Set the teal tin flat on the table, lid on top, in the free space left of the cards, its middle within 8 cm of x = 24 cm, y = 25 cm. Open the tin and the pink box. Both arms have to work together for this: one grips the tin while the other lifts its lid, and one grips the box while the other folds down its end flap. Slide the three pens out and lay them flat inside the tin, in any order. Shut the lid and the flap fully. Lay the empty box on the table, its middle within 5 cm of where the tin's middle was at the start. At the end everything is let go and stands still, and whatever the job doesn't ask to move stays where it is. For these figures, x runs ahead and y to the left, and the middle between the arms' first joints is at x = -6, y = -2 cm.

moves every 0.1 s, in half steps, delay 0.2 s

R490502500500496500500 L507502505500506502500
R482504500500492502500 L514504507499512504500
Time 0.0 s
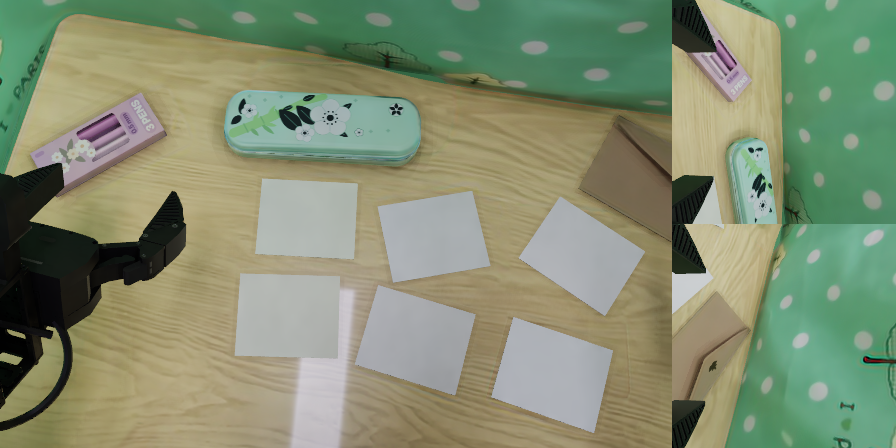C572 R591656296490558581599499513108e567645173 L448663313523559577596499473108e409646191

R463508497501482504500 L528508517498524509500
R451512498503476504500e522478469 L539510523496534511500e421490584
R446514495503476504500e528472466 L540512526497536513500e415480595
R447518492501476504500 L535514530499536515500
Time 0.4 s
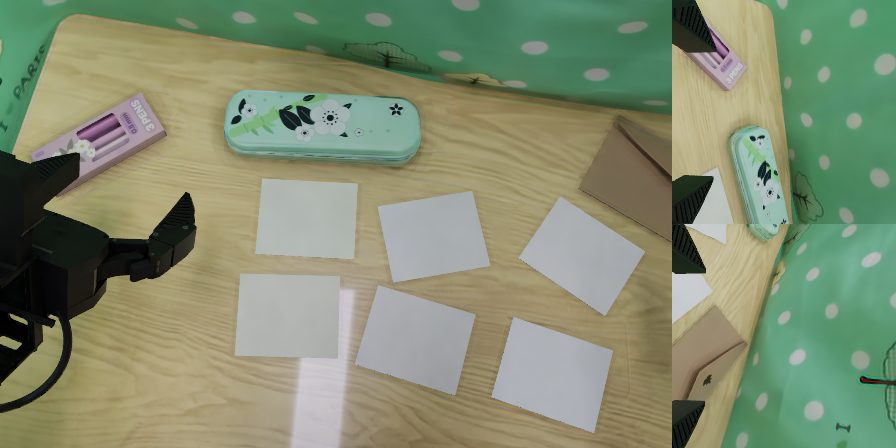C572 R585656297481556581597500522108e568643171 L453664315531561573592502460108e403646198

R446516495501474504500 L542514526497538513500
R444516495501474504500 L540512526497536513500
R444516495501474504500 L541512528498536513500
R442516496501474504500e538480494 L542512528498538513500
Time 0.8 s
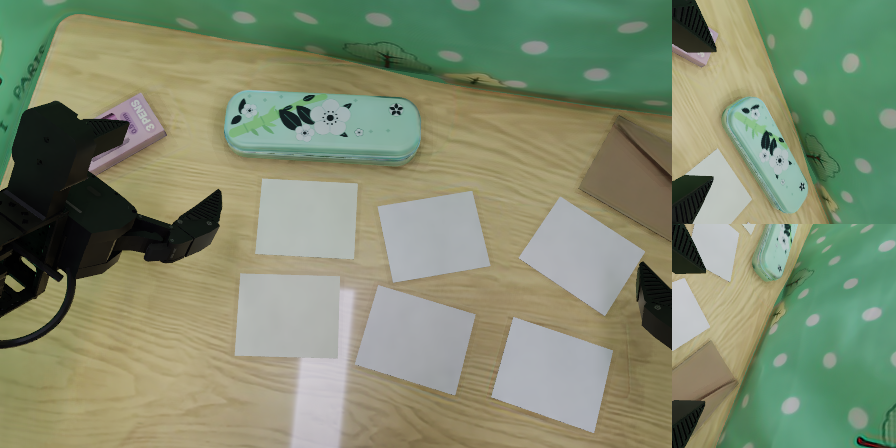C572 R574658296466554577592502540108e573639166 L461667319543566561577509437108e388640218

R444514495501474504500e540482498 L540514526497538513500
R445516493501474504500 L541512528497536513500
R444514495501472506500 L541512528497536513500
R442514496501474506500 L542512528498536513500
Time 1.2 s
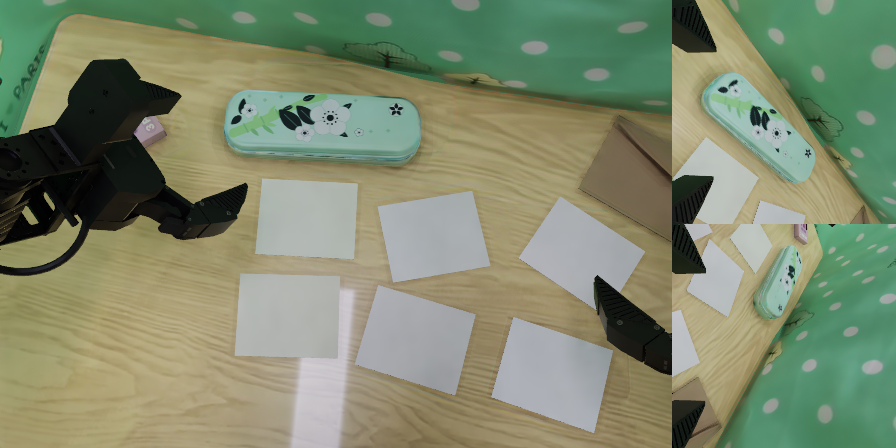C572 R562660296450551570583503556108e579636166 L470669324552572546556513418108e381632237

R445510499503474504500 L539514529499536515500
R443510499503474504500 L540514526497538515500
R447510501503474504500 L541512528497536513500
R451510498503476504500 L536510527498532511500
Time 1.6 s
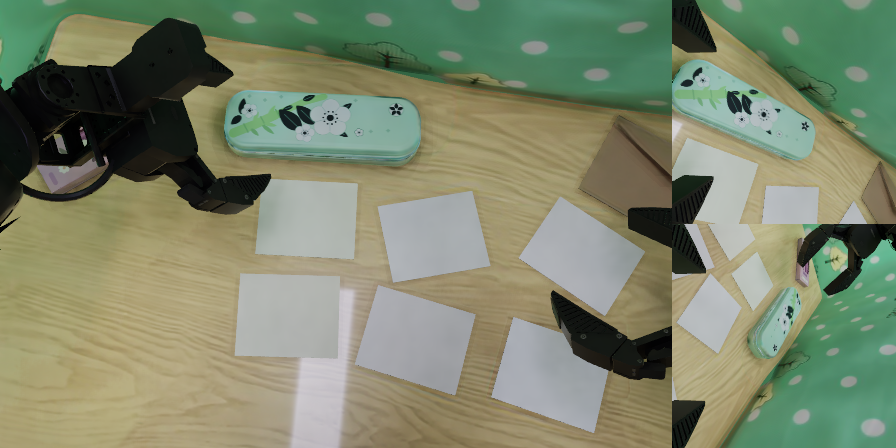C572 R551662295436548560570505571108e584636169 L479672329556578530530515406108e383625255

R467508501502484502500 L522508520500520508500
R473506499502488502500 L517508515499516506500
R473504499502488502500 L519506512499518506500
R476504501500488502500 L517506513499514506500
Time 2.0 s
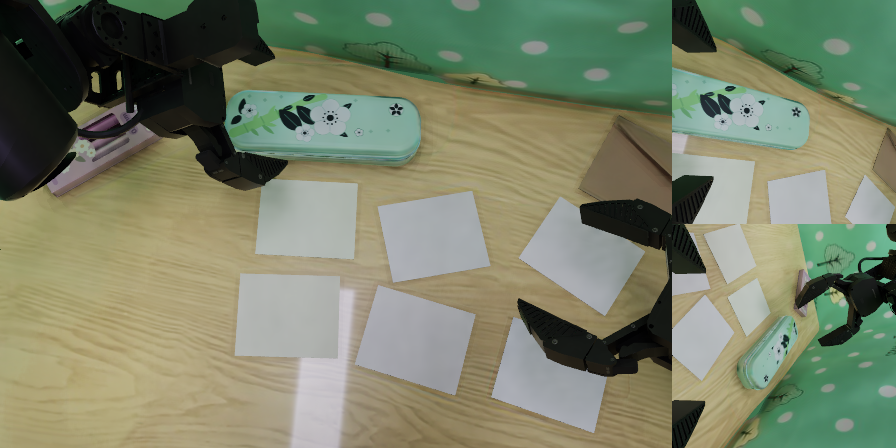C572 R542664294427546551559505580108e587636173 L485674333555582517509515402108e390621266

R482504502500490502500 L515504511499512504500
R486502501502494502500 L510504508499510504500
R490502500 L504502509
R490502500500496500500 L507502507500506502500
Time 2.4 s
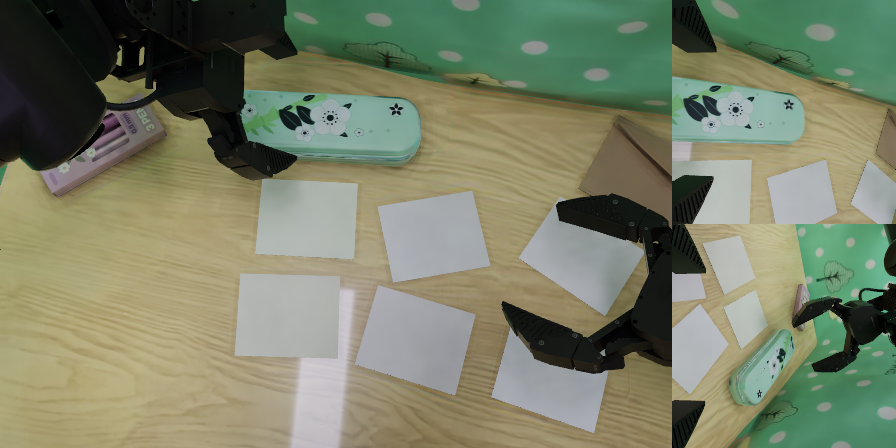C572 R538665294423544546553505584108e588637176 L489675335553584511498514401108e394619271

R488502500500494500500 L509504506500508502500
R488502500500492500500 L509504506498508502500
R490502500500494500500 L506502507498506502500
R494502501 L503500505
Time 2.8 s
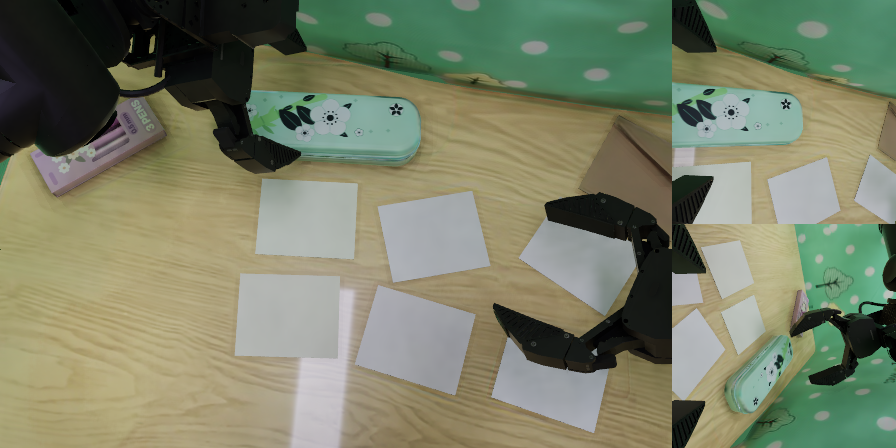C572 R535665294421544543550505586108e589637177 L490675336553585508493513401108e396619273

hold
hold
hold
hold
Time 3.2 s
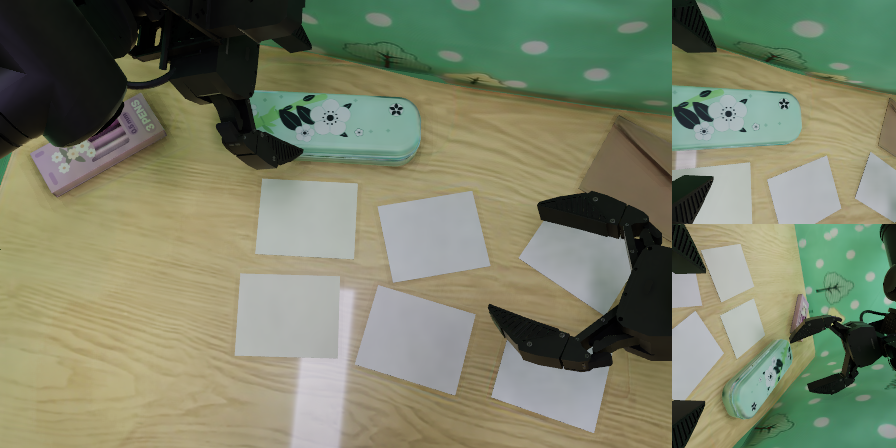C572 R534665294421544542549505587108e589637178 L491675336552585507491513401108e398619275

L502512502
L506522501
L516538497500502500491
L520550496500502502491
L517554494498500502485
L516550497498500500489
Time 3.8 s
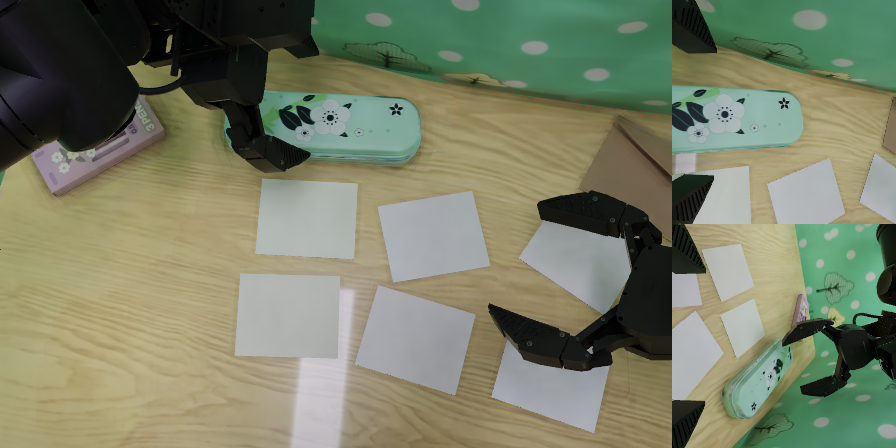C572 R534665294421544542549505587108e589637178 L493680337552585507490514401105e400620275

L508536500500500500488
L502524500500500500493
L500512500500500500460
L500506500500500500460
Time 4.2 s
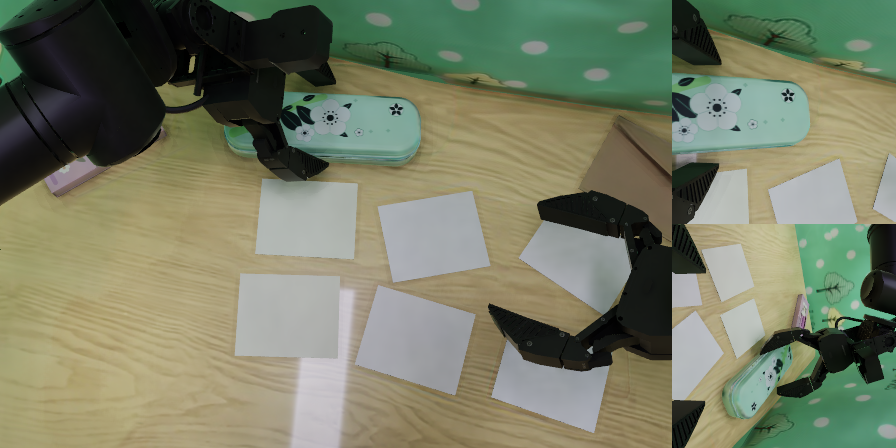C572 R534665294421544542549505587108e589637178 L496688336552585506490513401089e403623275

L500502500500500500460
L500502500500500500460
L500502498500500500460
L500502498500500500460
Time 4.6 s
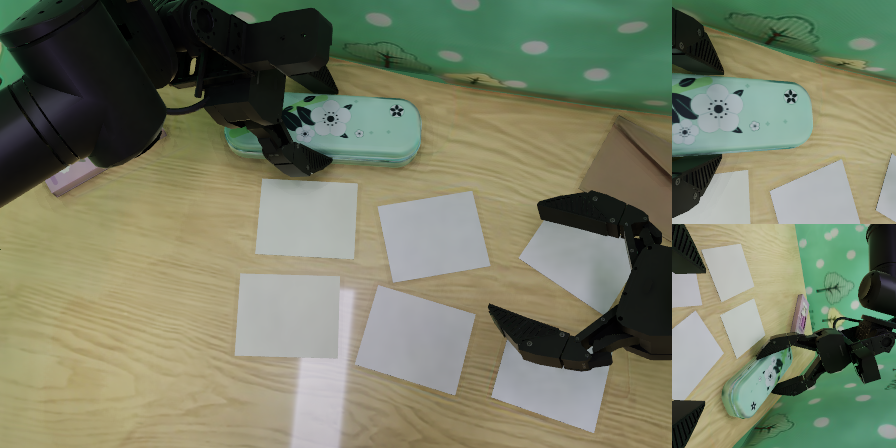C572 R534665294421544542549505587108e589637178 L496689336552585506490514401076e403624274

R494502499500498502500 L490488492
R485504499502494502500 L482472483
R475508497502492502500 L470456473500498498490
R471510496500490502500 L465448466
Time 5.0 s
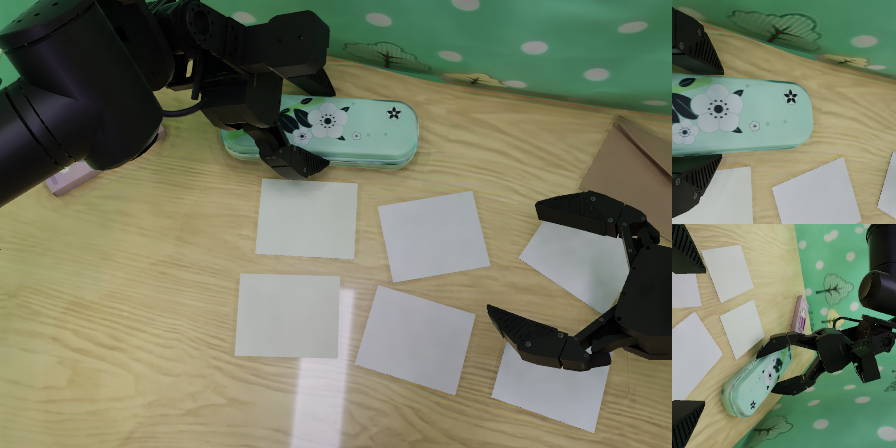C572 R534666294420543541548505588108e589638179 L494688335551586506490513401076e401623274

R471510496500488502500 L463452467502498500490
R465510499502486502500 L464458463502496500490
R459512498502486502500 L461462459
R454514497501484504500 L459472459500496500490
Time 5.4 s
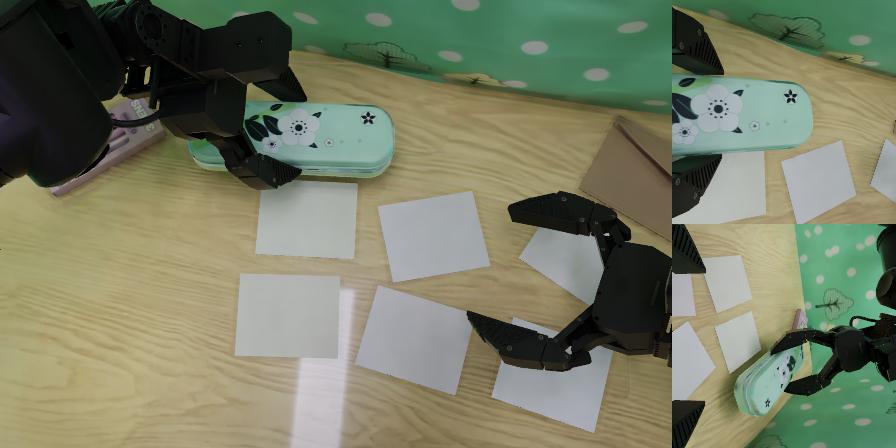C572 R529667293417542536542505591108e589639181 L487681330551586507492513401076e393620270

R454514495501484504500 L460480463
R454514497502484502500 L461490461500496498490
R452512496503484504500 L460496463
R453512497503484504495 L459502461502498500490
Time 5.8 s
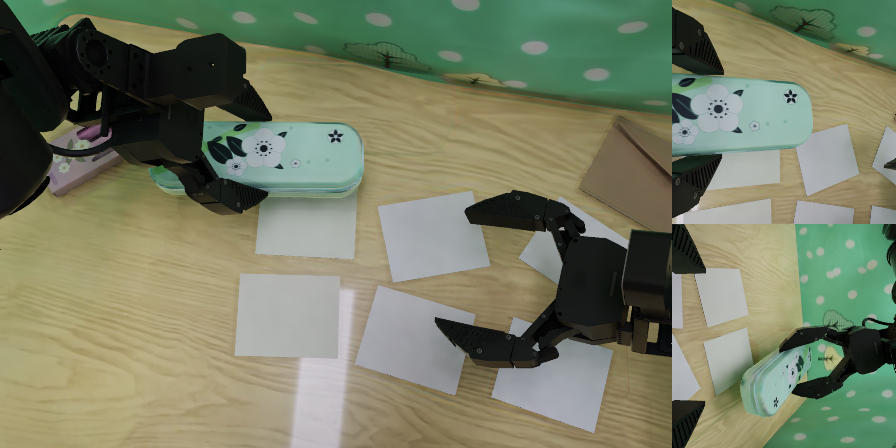C572 R519671292412540526530504595108e589641188 L478675321551586509496513401076e382616262

R453514497503484504495 L459504461502496500490
R453512497503484504495 L461506459
R451512498501484504500 L459508461500498500490
R451512498501482504500 L459508461500496500490
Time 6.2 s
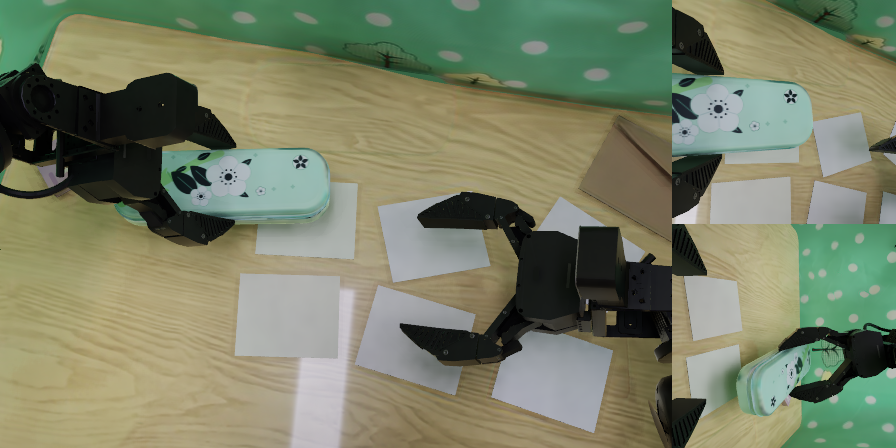C572 R510674291409538516518502598105e587643194 L469676313551585511499513401076e374611253

R453512497503482504500 L459508459
R453512499503484504500 L459508459500498500490
R453512497503484504500 L459510461500496500490
R451512498503484504500 L459510459500496500490
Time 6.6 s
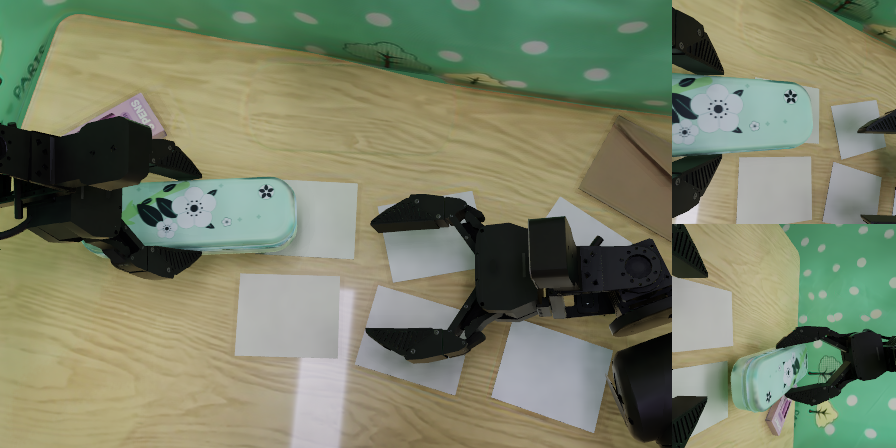C572 R500677290407536505506501600103e584646202 L460678306551585512502514401076e367601246

R451512498501486504500 L459510459
R451512498500490502500 L459512457498498500490
R453512497500494502500 L459512457498496500490
R453512497500496502495 L458512455
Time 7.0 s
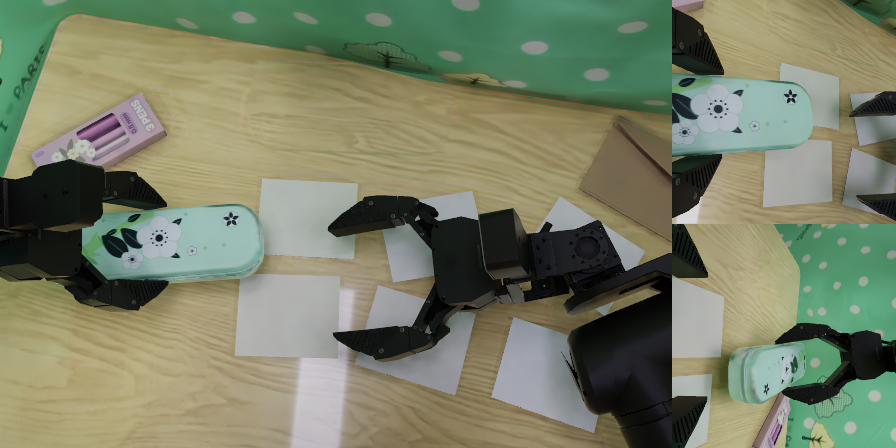C572 R491680289406535495495500600103e579648208 L452680299551585514504514401076e362588240

R453514497500500502495 L458514455498498500490
R453512499500500502495 L463518461
R458510496 L469518468
R467506501 L475516477
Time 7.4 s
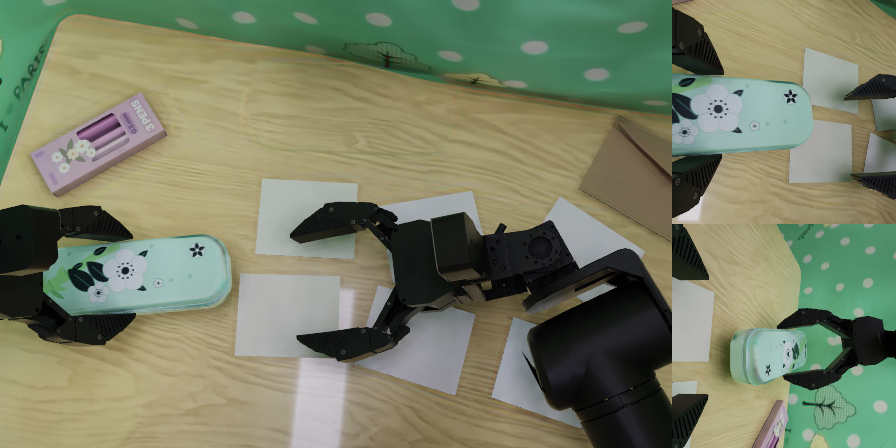C572 R482683289406534493493500600099e574650211 L443683291551585515506514401076e361576237

R473504499 L480516484
R476504501e502498510 L488514490
R478504501e506498511 L491512494
R485506499 L495510495
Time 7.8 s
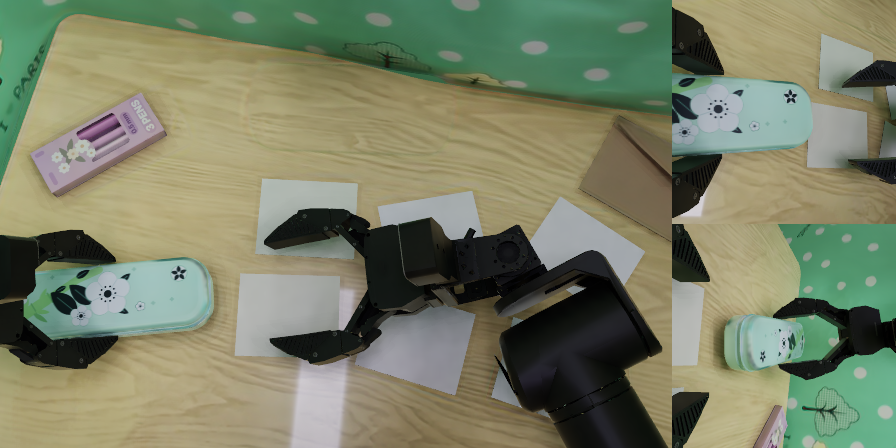C572 R476685288406534493493500600098e571651212 L439686286550585515507513401076e362572237

R485504499 L495510495
R490500500 L497504496
R488500500 L500504500
R488502500 L500504502
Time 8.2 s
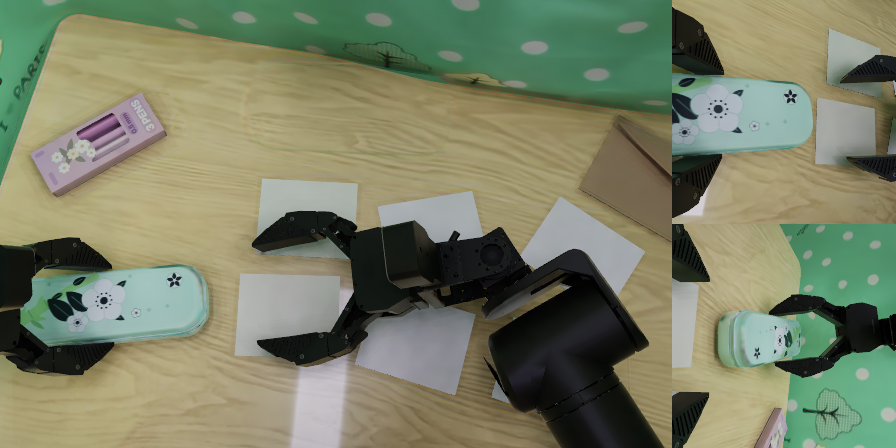C572 R473686288406534493492500600098e571650213 L438688285550585515507513401076e361573237

R484502501e506498509 L500504500
R488500502e510496510
hold
hold
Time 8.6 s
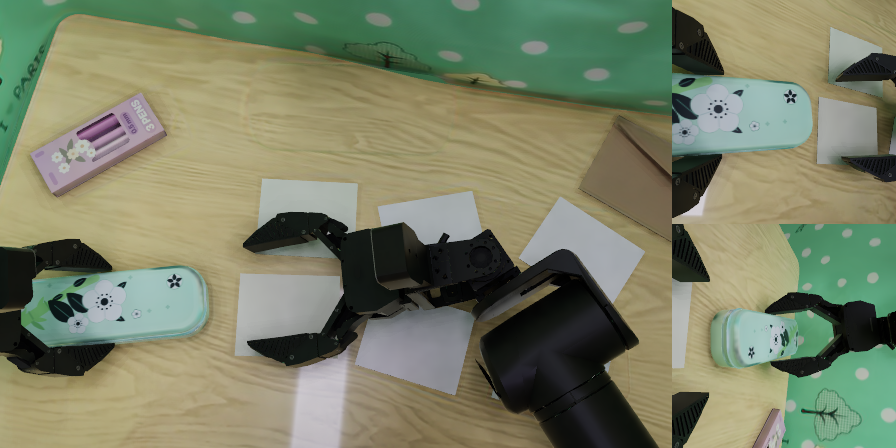C572 R471687288406534493493500600098e571650214 L437689285550585515507513401076e361573237

hold
hold
R492502500 L500502500500500500517
R485504499 L500502500500500500517
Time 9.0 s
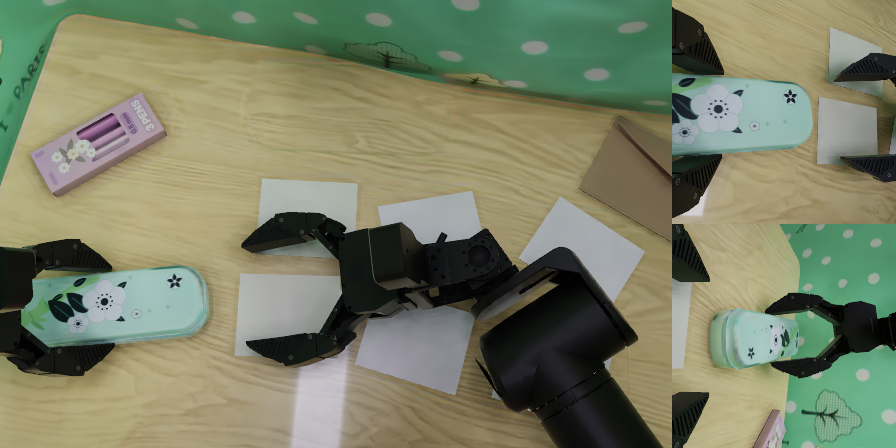C572 R471687288406534493492500600098e572650215 L437689285550585515507513401076e361573237

R469508498500500500491 L500500500500500500515
R459510500500500500491 L500498502500500500507
R471506498500500500493 L500500502
R475504499500500500494e501498514 L500500502496500501500
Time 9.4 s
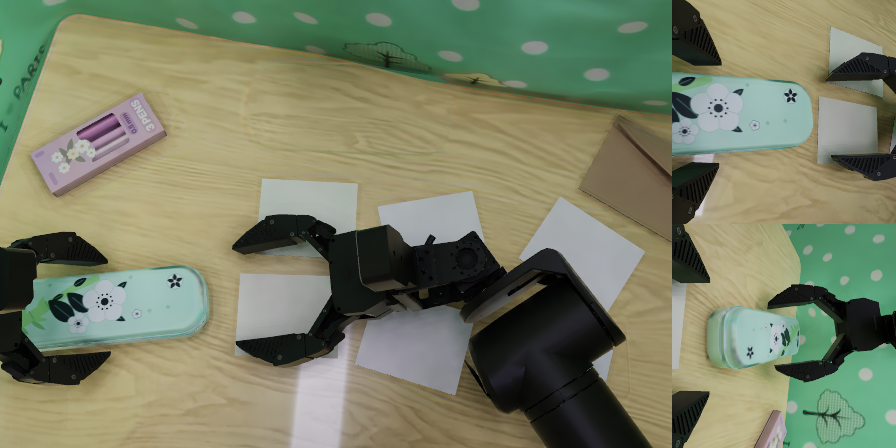C572 R467688288406534493493500600094e570650216 L437689285550585515507513401091e361574237

R471504500e502496518 L502500502
R473506495 L503500504496500499500
R483504497 L502500500
R483500497 L502500502494500499500
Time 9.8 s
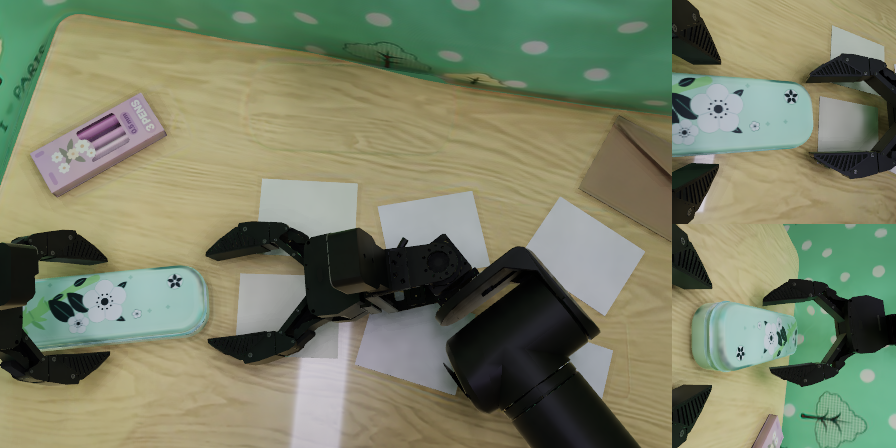C572 R462689288406534494493500600088e568650218 L437689285550586514507512401092e361574237

R485500499 L504502501492500500500
R484498499e505496513 L505502503492500500500
R485500499e508494517 L505502503492500500500
R489502498 L503502504492500500500
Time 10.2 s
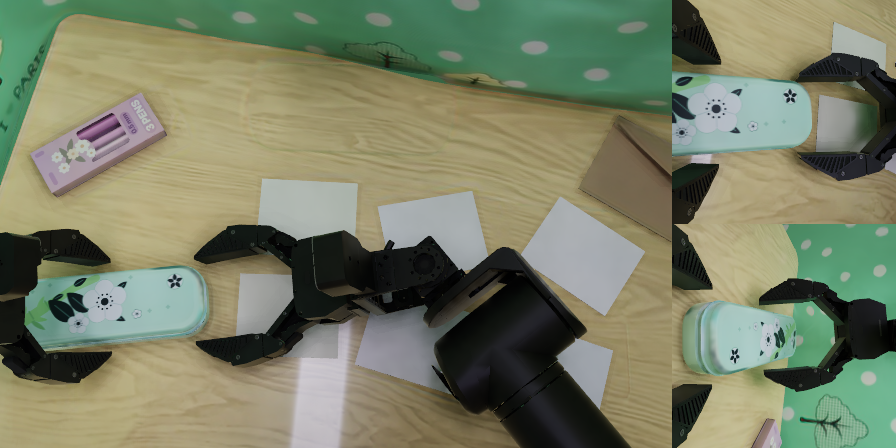C572 R458689287406534493493500600087e567650219 L438690285551586509507507400092e361576237

R489504498 L502502502492500500500
R490500500 L502502502490500500500
R492498500500500500460 L502500502494500499500
R496498501500500500460 L503498504
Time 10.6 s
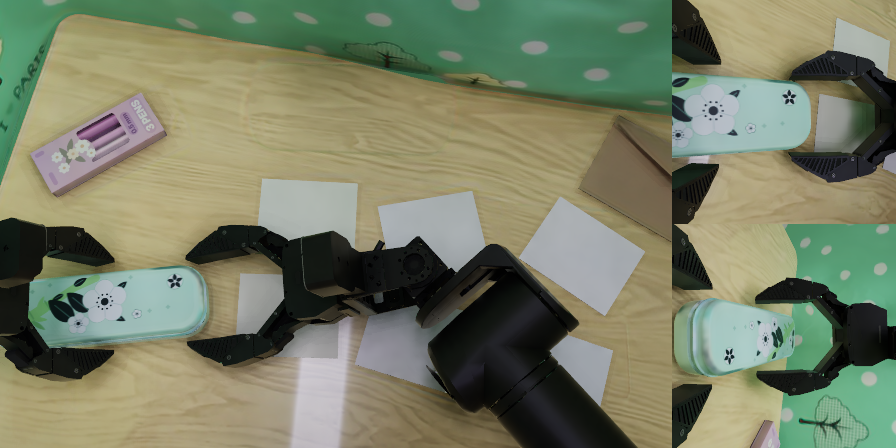C572 R457690287406534493493500600087e568650221 L439690285551586505506502400092e361579238

R498498500500500500460
R498500498500500500460
R498500498500500500460
R498500498500500500460e506498507
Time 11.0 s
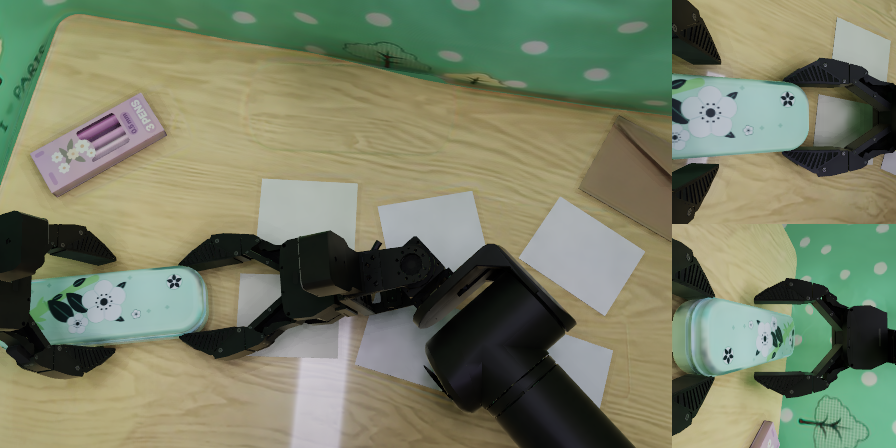C572 R456690287406534493493500600071e567650221 L439690286551586503506500400092e361580238

Re506498507
hold
hold
hold
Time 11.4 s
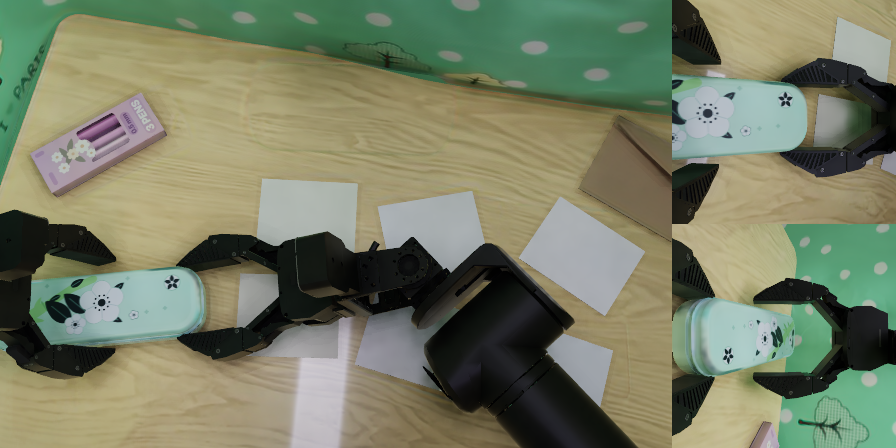C572 R455690287406534493493500600071e568650222 L439690285551586503506499400092e361580238

L497500505
L496500509
L495494513
L495488513
L494476511
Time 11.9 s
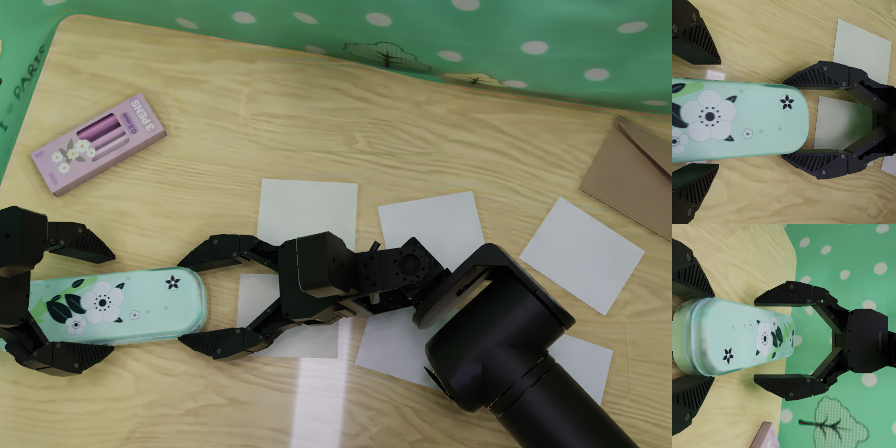C572 R456690287406534493493500600071e568650222 L439690286551586502506499400092e361580238

L496468511
L498458521
L497452527
L497448544
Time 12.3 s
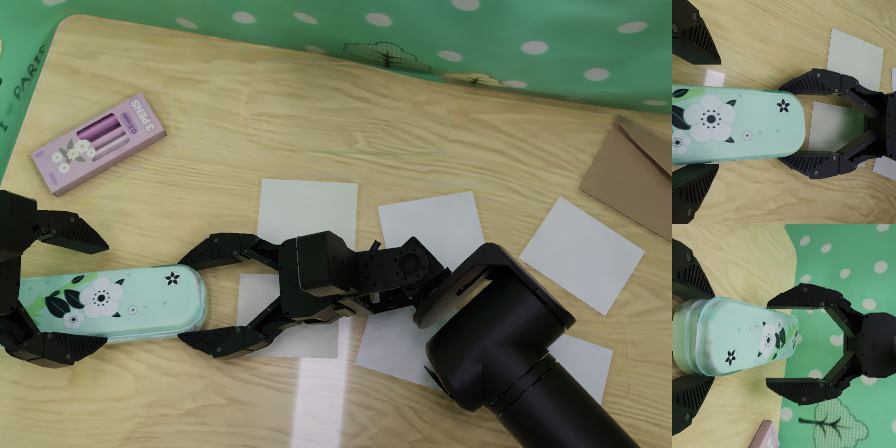C572 R456690288406534494493500600071e568650222 L438685288551586502506498400092e361577238

L495448556
L493458567
L492470569
L493484565
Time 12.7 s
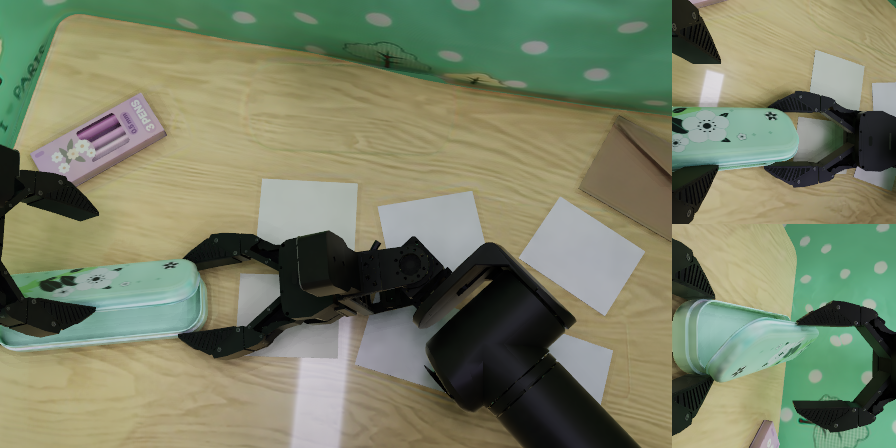C572 R456690287406534493493500600071e568650222 L438675295551586501506498400093e362576238

L494492560
L496496540
L497488533
L497482535
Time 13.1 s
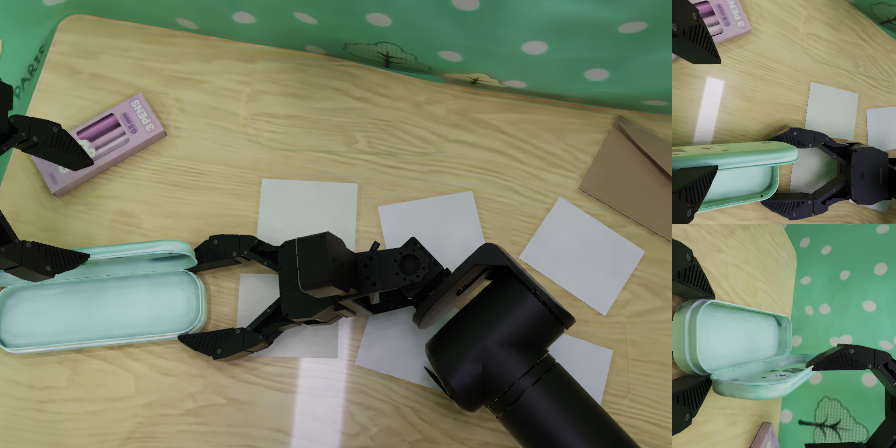C572 R456690287406534493493500600071e568650222 L437673307551586502506499400093e362584240

L497466525
L498454509
L498468500
L502490500
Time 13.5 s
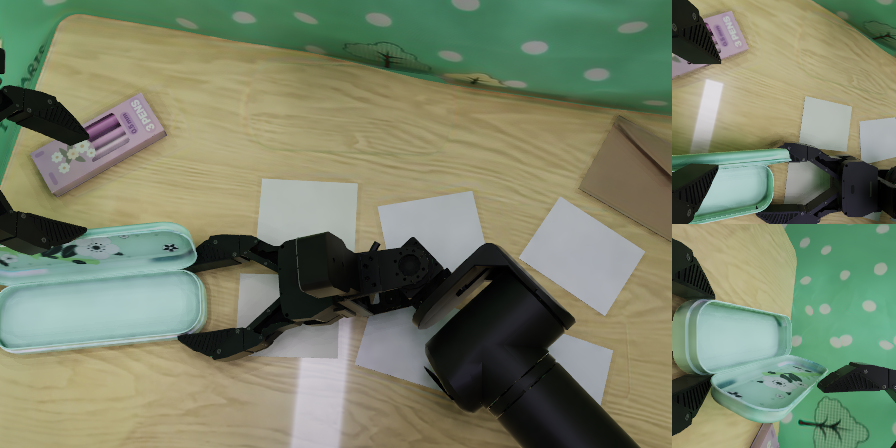C572 R456690287406534493493500600071e568650222 L436668311551586502507499400093e362587241

hold
hold
hold
hold
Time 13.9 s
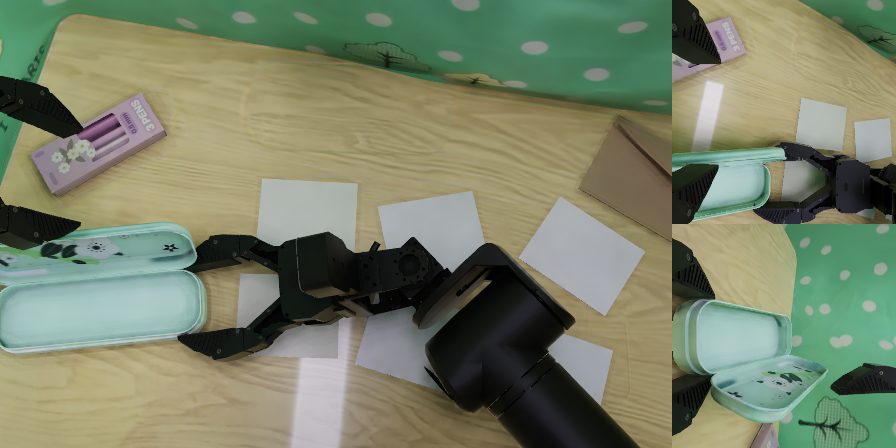C572 R456690287406534493493500600071e568650222 L436665311551586503507499400093e362585241

R500500502500500500514 L495500507500496500500
R500498502500500500508 L489500515500494498500
R504498501500500500506 L480502531503484495500
R509498502 L474506542502474491500
R525498501 L467522539502470491500
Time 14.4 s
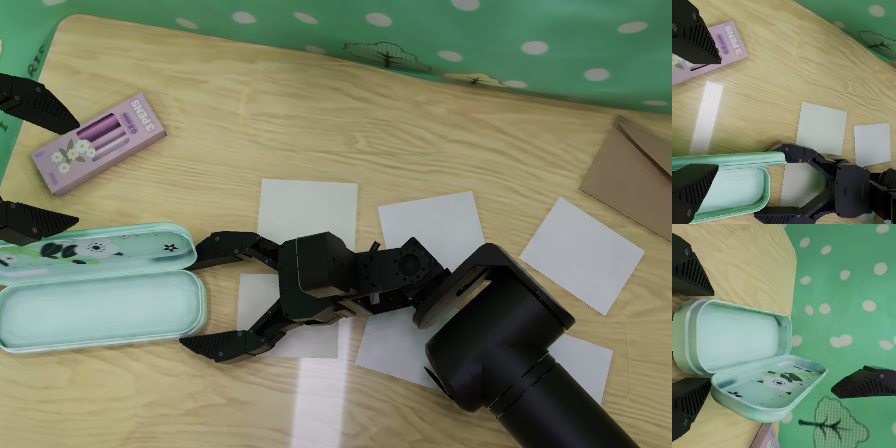C572 R456690287406534493493500600077e568650222 L436665314552585505510500401093e362585241

R539498502e533490503 L467532537502468491500
R548490504e541488500 L471540526500470492500
R546484505 L478540521501474494500
R537484503 L482534514501480494500
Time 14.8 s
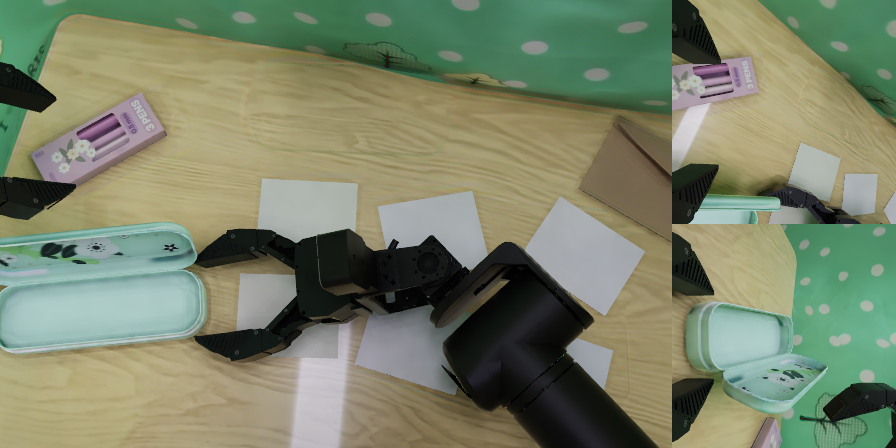C572 R461689288406534493493501600078e572649221 L431668322556581519531501405093e362583240

R529490500 L486526511501484494494
R520492498 L486526509499486496494
R514490499 L487522509500488498495
R512494500 L489518508502490498500
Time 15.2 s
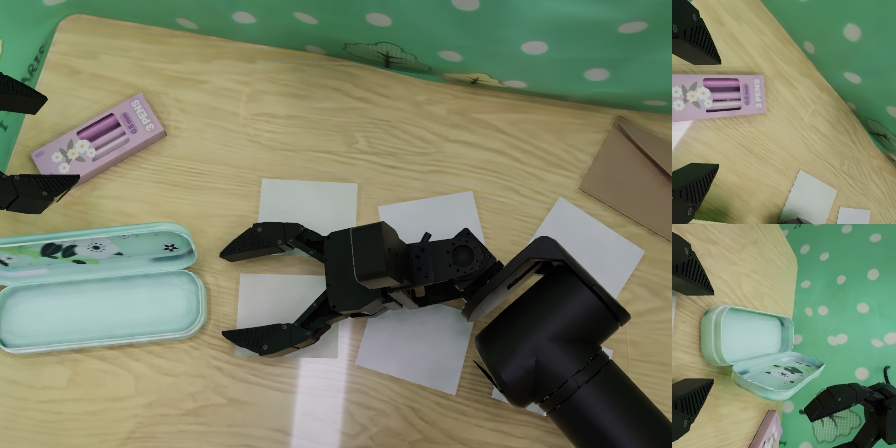C572 R467686288406534493493500600078e577647221 L428673325557578527543500410092e362583240

R510494500 L491516506502492498500
R508496498 L492514502
R506498499 L495512503500496498500
R504502497 L493512507500494498500
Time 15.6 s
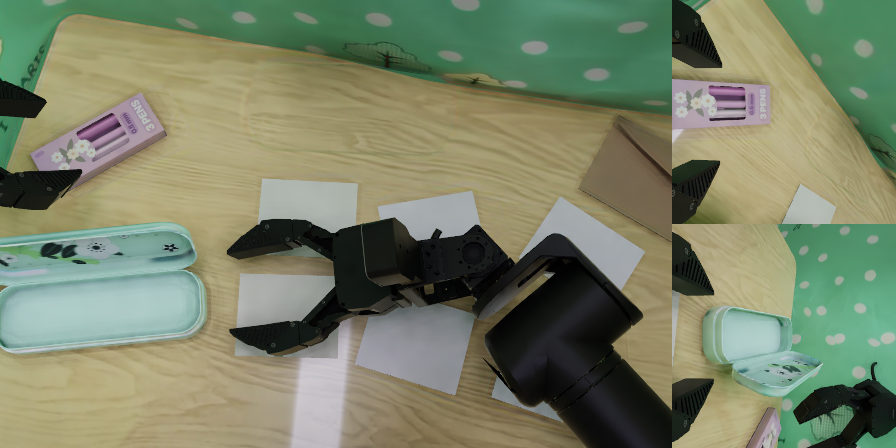C572 R469684289406534494493500600078e578647220 L427676327556577532549500413087e362585240

L491514506500494498500
L493512504
L494508501
L496504501
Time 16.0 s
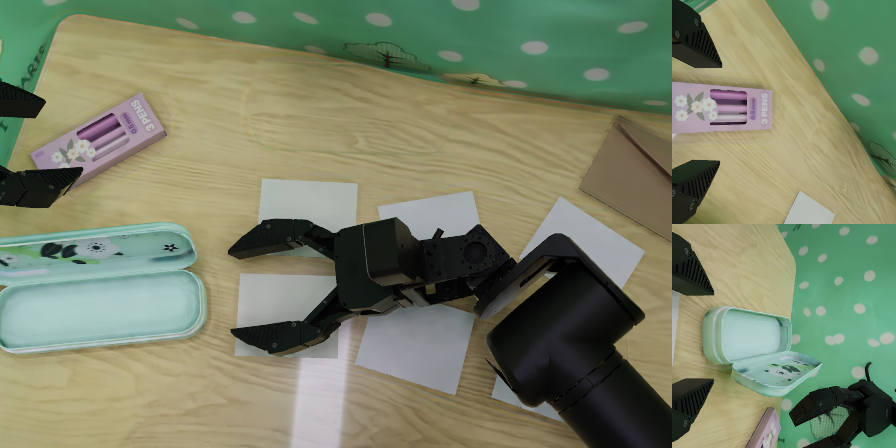C572 R469684289406534493493500600078e579647220 L426678328556576534552500414087e362586240

L496504499
L498504498
hold
hold
hold
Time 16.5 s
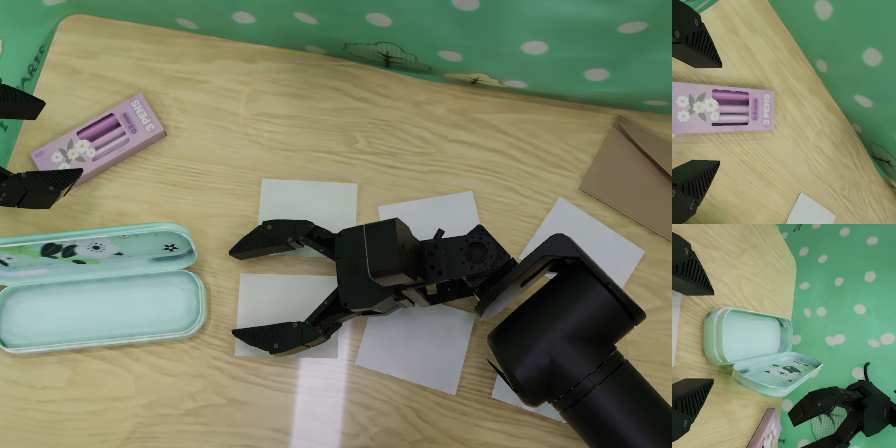C572 R470684288406534493493500600078e579646220 L426679328556576534552500415087e362587240

L501508504
L503514505
L510524510500500500493
L513532516500500500493
L513532514500500498487
L509528513500500500491
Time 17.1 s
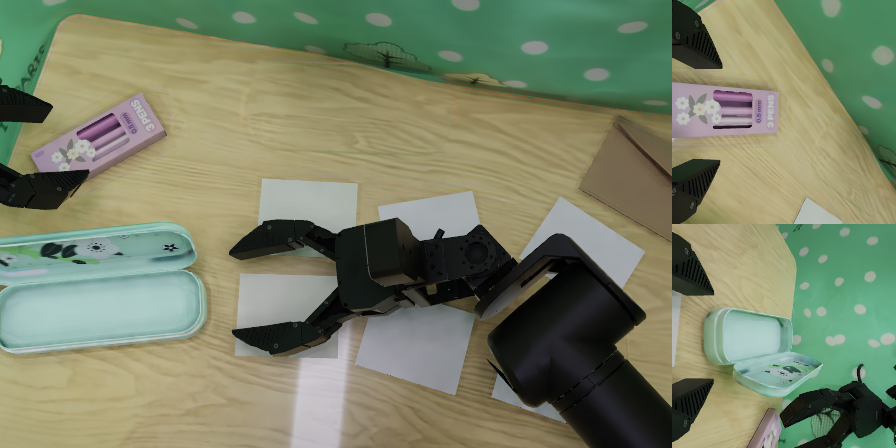C572 R470685288406534493493500600078e579646220 L426682329555576534552500415086e363590241

L504520507500500500491
L505510505502500498494
L501504504502500500460
L502502500500500500460
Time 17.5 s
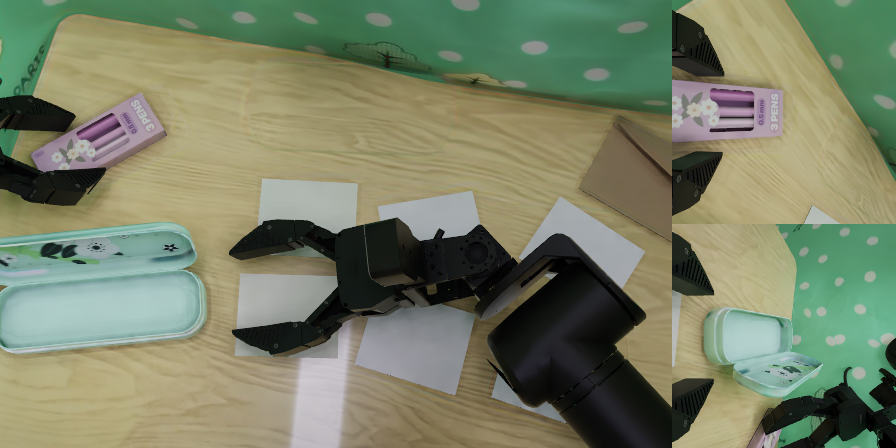C572 R470685288406534493493500600078e579646220 L428689331556576533552499415072e364598242

L502500500500500500460
L502500500500500500460
L502500500500500500460
L502500500500500500460
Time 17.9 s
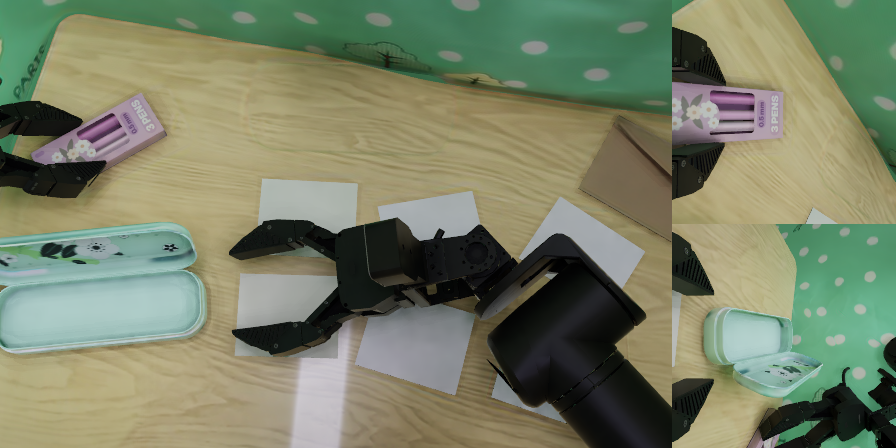C572 R470685288406534493493500600078e579646220 L428689331556576534552500415056e364599242

R500498510500500500494 L505492497500506500490
R502498520500502500494 L509486494500512500490
R503492542502506500478 L518482490500524500490
R501490557502508500481 L526482487500534498490
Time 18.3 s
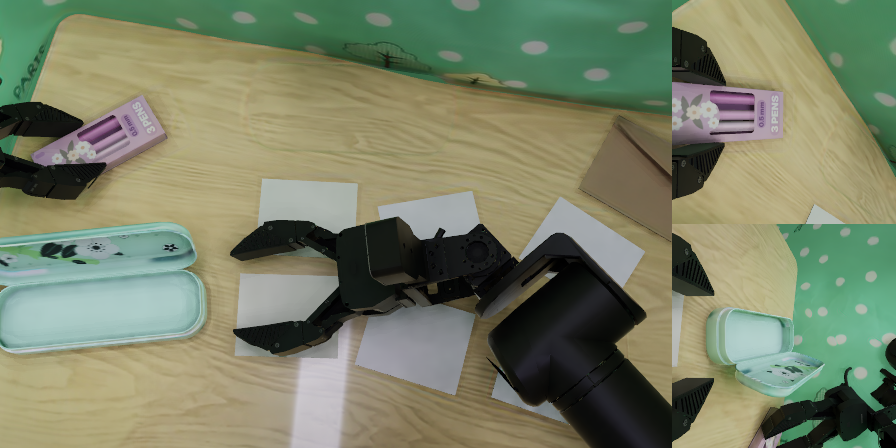C572 R470685288406534493493501600077e579646220 L428689331556576533551500414056e364599242

R503490567502508498470 L528486488502538498490
R503490567502508498478 L526492488502538500490
R503488567502508498469 L528500486502534500490
R503490565500508498478 L528506486502530498490
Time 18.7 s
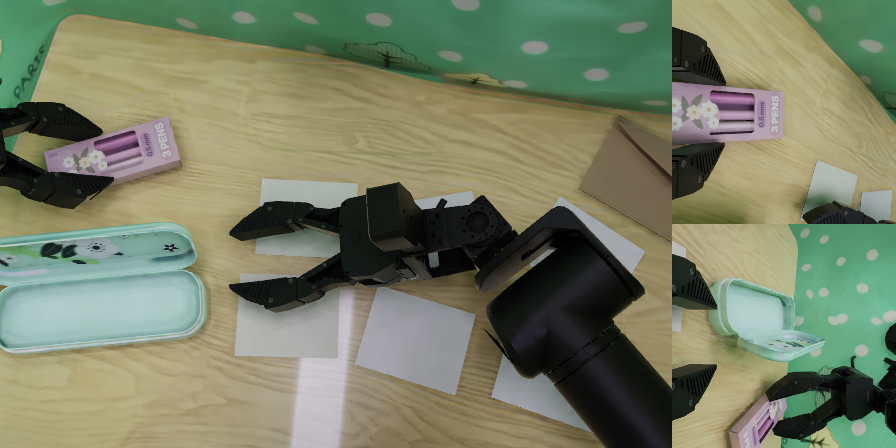C572 R471685299407536497497501600048e576646225 L433687326563576516526499403056e367604244

R503488565502508500472 L518510490502520498490
R503488565502508500481 L511512496500508500490
R503490563502508498480 L504508499
R500490559502506498489
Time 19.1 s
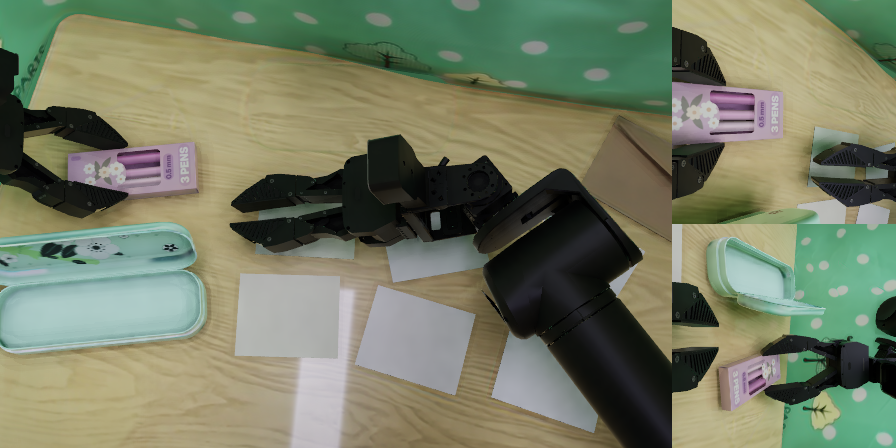C572 R472684311407537502503501600015e573645232 L438689323565576504508499400056e370610247

R499492545
R495494534502504500500
R492496530
R489496527500504500500
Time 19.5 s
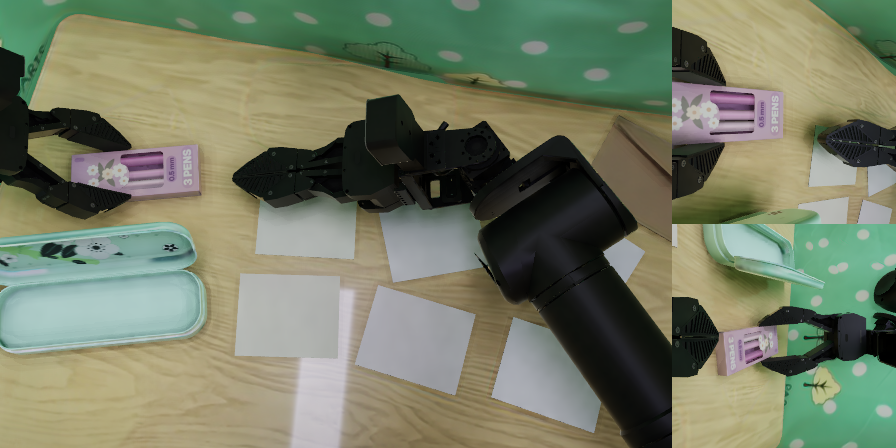C572 R472683319408538505506501600000e570644237 L439689323565576504507499400056e371611247

R490496522e500488520
R492498520502504498500e504488520
R498500513
R495500507
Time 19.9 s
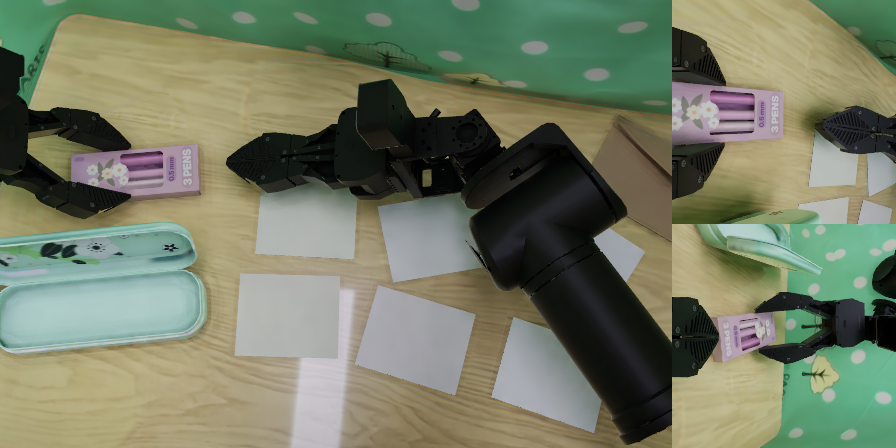C572 R470683324408538508509501600000e568642240 L439689323565576504507499400056e371611247

R492500510
R486500511
R487498509
R493496506e506492509
